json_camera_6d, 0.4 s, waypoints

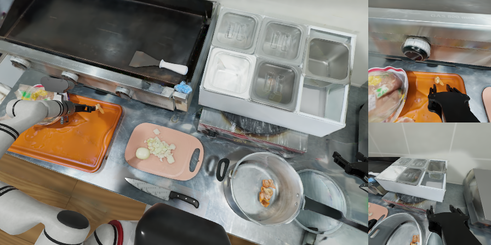R 487 102 594, 1 -45 89, 100 2 -1, 62. L -424 -67 890, 7 -10 99, 98 18 -5, 38. Camera 901, 0 -36 -93
{"right": {"position": [0.487, 0.102, 0.594], "rotation": [0.014, -0.891, -0.454, 1.000, 0.019, -0.006], "gripper": 0.062}, "left": {"position": [-0.424, -0.067, 0.890], "rotation": [0.174, -0.979, -0.108, 0.982, 0.180, -0.051], "gripper": 0.038}}

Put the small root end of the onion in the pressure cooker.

{"right": {"position": [0.487, 0.102, 0.594], "rotation": [0.014, -0.891, -0.454, 1.000, 0.019, -0.006], "gripper": 0.063}, "left": {"position": [-0.418, -0.081, 0.968], "rotation": [0.165, -0.978, -0.127, 0.982, 0.175, -0.067], "gripper": 0.038}}
